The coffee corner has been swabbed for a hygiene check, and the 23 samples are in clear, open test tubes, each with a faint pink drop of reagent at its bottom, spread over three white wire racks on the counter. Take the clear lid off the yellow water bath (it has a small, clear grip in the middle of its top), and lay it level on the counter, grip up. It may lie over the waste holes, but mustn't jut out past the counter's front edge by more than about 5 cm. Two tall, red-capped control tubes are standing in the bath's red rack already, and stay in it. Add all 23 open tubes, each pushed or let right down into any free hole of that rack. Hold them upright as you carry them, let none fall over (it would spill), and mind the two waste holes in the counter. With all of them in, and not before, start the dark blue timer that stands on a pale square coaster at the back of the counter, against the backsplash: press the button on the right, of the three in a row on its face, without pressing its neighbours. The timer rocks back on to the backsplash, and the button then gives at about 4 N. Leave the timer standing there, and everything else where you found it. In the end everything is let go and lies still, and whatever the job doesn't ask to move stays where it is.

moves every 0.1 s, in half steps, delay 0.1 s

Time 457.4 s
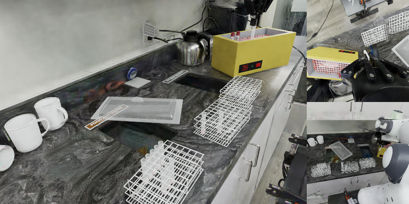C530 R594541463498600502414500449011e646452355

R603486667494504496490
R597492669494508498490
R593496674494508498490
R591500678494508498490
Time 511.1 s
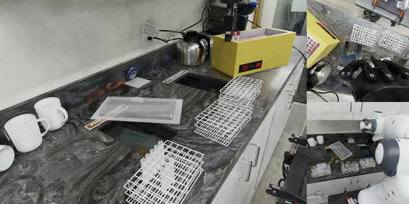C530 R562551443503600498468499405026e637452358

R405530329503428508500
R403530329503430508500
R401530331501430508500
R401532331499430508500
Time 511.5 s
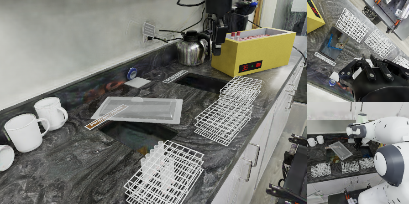C530 R546555419504600500501500400026e638452354

R399532331499430508500
R397536335497430508500
R394538335497432508500
R390538338494432506500
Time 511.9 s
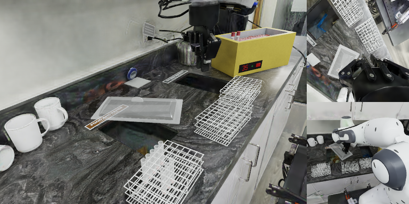C530 R531558394503600502534501406026e634452352

R384536340494432504500
R382534344494432504500
R380534348494434504500
R394542368496438504500
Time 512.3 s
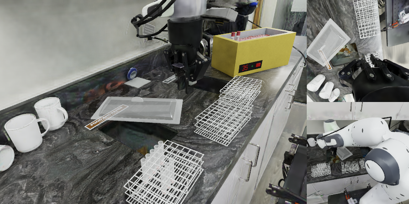C530 R516562370502600502562500422026e625454352

R403548387496440504500
R428560421498456502500
R448570448498472502500
R466570472498484504500
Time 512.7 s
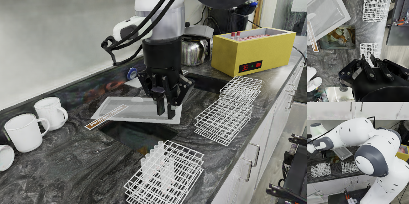C530 R504569354502600501579499439026e614457353

R479562484498490504500
R485548489498492504500
R489536489498492504500
R491526489498492506500
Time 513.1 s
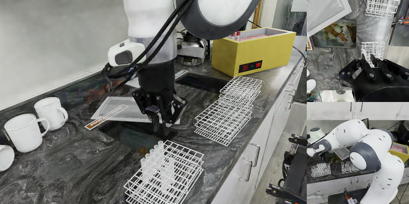C530 R501578352503600501581498441026e607460355

R493520490498494506500
R495516490500494506500
R497514490500494506500
R497510490500494506500
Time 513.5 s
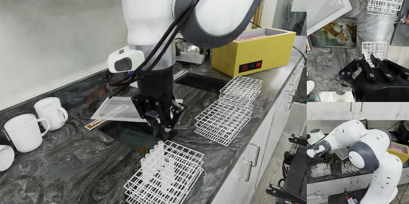C530 R501581352502600500581498441026e606461355

R499508490500494506500
R499506490500494504500
R501504490500494504500
R501504490498494504500
R501504490498494504500
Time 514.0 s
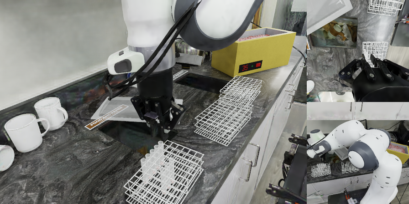C530 R500581352502600500581499442026e605461355

R504504494
R506502496
R506500500
R504498500
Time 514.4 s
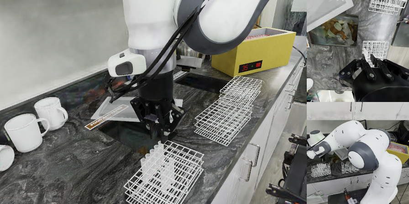C530 R500582351500600500583500444026e605461355

R504496500
R504494500
R504494500
R504494500
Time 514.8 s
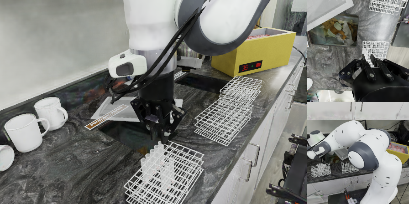C530 R500583351500600500583500444026e605461355

R504496502
R502496502
hold
hold
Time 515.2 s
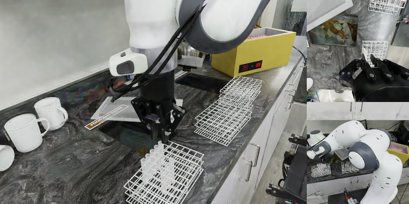C530 R500582350500600500583500444026e606461355

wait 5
R502510500
R502520500
R500528500
R496536500
R492540501
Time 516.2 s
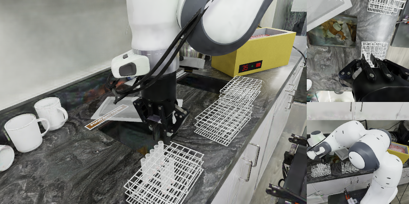C530 R502583351501600500583499444026e606461355

R490542501
R488538499
R488534499
R488524501
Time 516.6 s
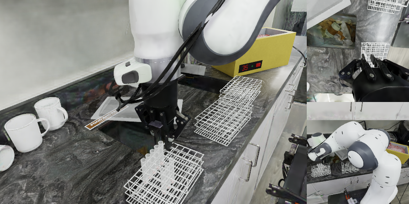C530 R502587351501600499583499444026e604461355

R488518501
R488514501
R488512501
R488512501
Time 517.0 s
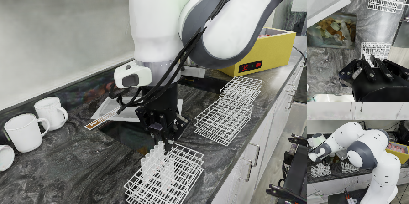C530 R502588351501600499583499444026e604462356

R488512501
R490510501
R492506501
R492500501
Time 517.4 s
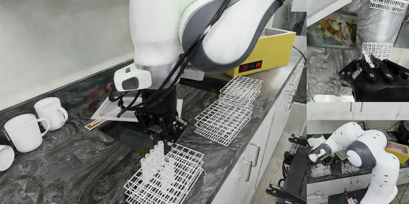C530 R502590351500600499583499445026e603462356

R492496499
R494496498
R498496498
hold
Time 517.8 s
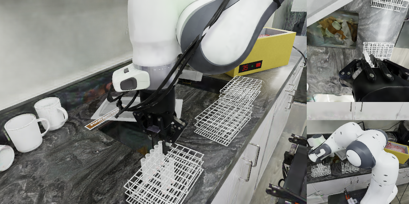C530 R500590351500600500583500445026e602463356

hold
hold
hold
R504500502502500498473
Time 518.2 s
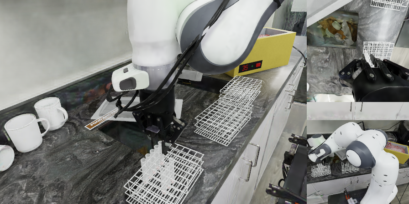C530 R500590351499600500583500444026e602463356

R504500502502500498473
R502500500500500500477
R500500500500500500486
R500500500500500500488
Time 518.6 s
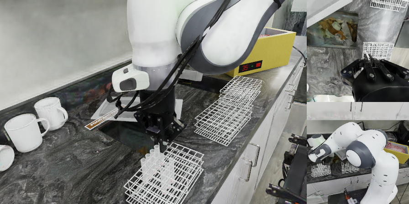C530 R501590351500600500583500444011e602463356

R500500500500500500488
R500500500500500500488
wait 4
R502480498
R502462498
R502442498
R506426498
R508418495
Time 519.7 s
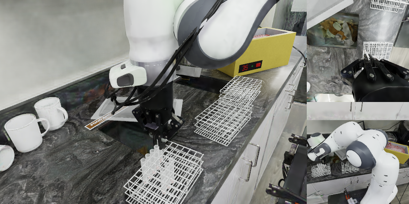C530 R500587351501600501583500444011e603462355

R510416493
R511416491
R511416489
R516396495
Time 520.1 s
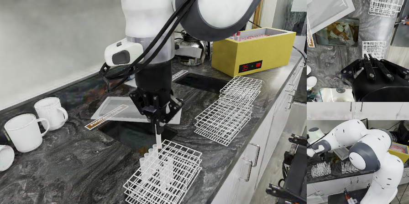C530 R499576352500600502582501443011e608460354

R520374501
R549382542494506500490
R579400586494514502490
R606432627494522502490
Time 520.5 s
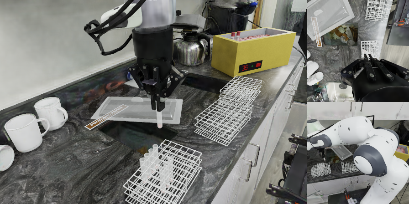C530 R501560355501600502580501440011e615457353

R625458645496524502490
R635474646496526502490
R639478640496526502490
R636478634496526504490
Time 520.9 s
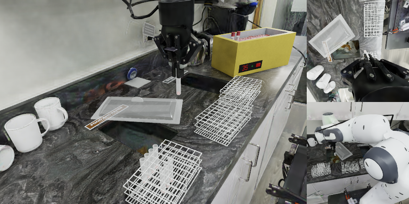C530 R515552378502600502570500429011e627453353

R634478632496524504490
R632478631494524504490
R630478631496524504490
R628480631496542506490
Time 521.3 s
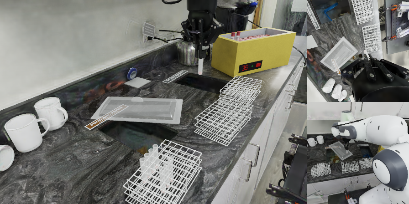C530 R533549402502600501558500418011e637452352

R624480633498560506490
R624480633500576504490
R622480633500584502490
R618480634500588502490
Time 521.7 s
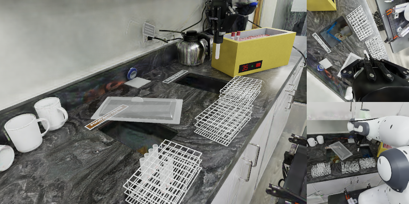C530 R551545425501600500530500405011e642452352

R615478638500590502490
R611474642500592500490
R607476646500592500490
R601480649500594498490
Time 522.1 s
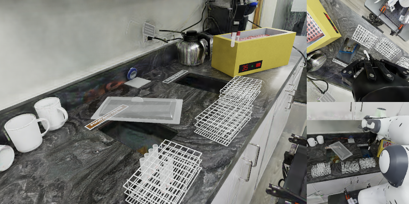C530 R570542446499600500483500401011e643452354

R599484651500596498490
R598490655498584498490
R598492657498572498490
R598496661498564498490
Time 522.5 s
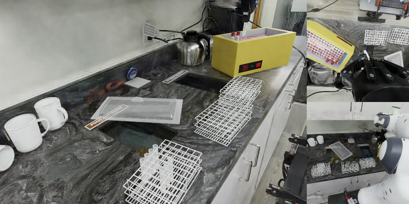C530 R587538468500600501440501420011e640452361

R596498661496562500490
R590500658496560502490
R586502656496558502490
R570522637496550502490
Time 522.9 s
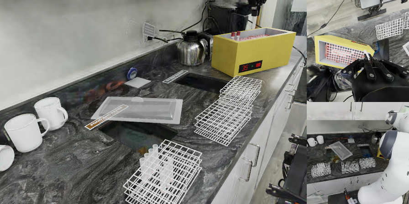C530 R604537491501600501418502443011e635456374

R555542618496542502490
R528564582496528502490
R510574551498516502490
R498568530498506504490
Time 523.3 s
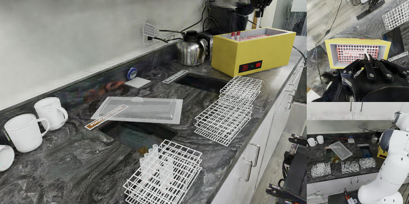C530 R614543505502600500408502461011e630461387

R494556521502504506490
R495542514503502508490
R497534510505502508490
R498528506503502508490
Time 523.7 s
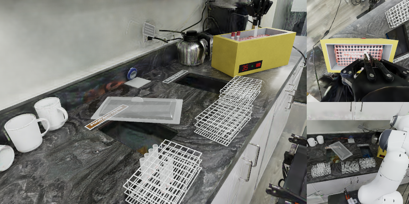C530 R614551508504600498408503462011e628464391

R498526504503502508490
R498522502503502508490
R498522504503502508490
R498518502505500508490
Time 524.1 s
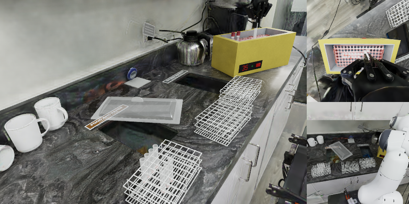C530 R614553508504600498407503462011e627464392

R498514504505500508490
R498512502503500508490
R498510500503500508490
R498510500503500508490
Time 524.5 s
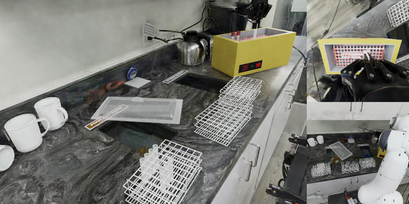C530 R614554508504600499407503462011e627465392

R498510500503500508490
R498508500502500506490
R498504498
R498500498
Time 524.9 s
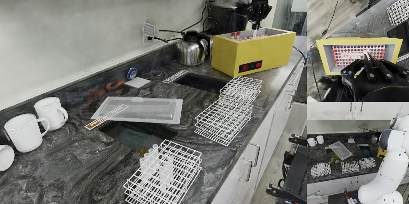C530 R614555509502600499407501464011e628465392

R496498496
R498496496
R498494496
R500494496
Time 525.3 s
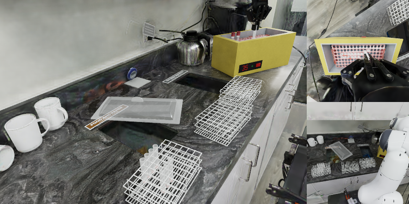C530 R613556509501600500407501463011e628464392

R502496496
hold
hold
hold
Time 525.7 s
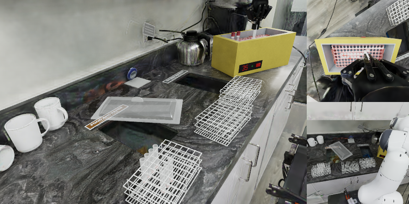C530 R613555508500600500407500463011e628464391

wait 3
R500502502
R500504502
R500508502
R500510502
R500512502
R500514502
R500516504
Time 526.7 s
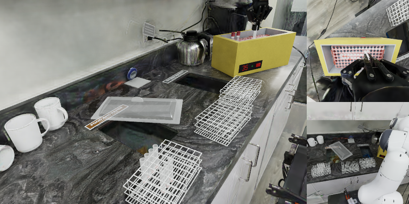C530 R613556508500600500407500463011e628464391

R500518504
R500520504
R500522506
R500520504
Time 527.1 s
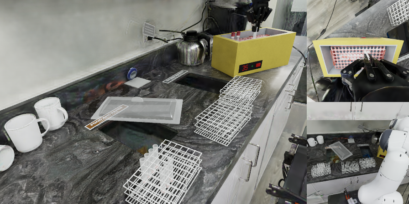C530 R613558508500600500407500463011e628464391

R500522504
R498526504
R498526504
R498528504
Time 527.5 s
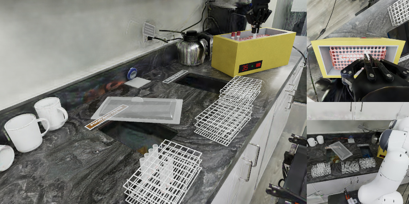C530 R613559508500600500407500463011e628464391

R500530504
R500528506
R500530506
R498530506
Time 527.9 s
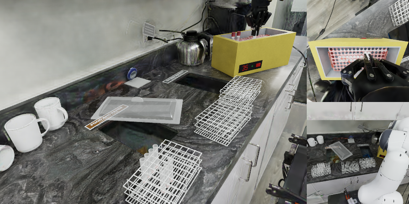C530 R613562507501600500407501462011e628464391

R498528506
R498528506
R498528506
R499528508
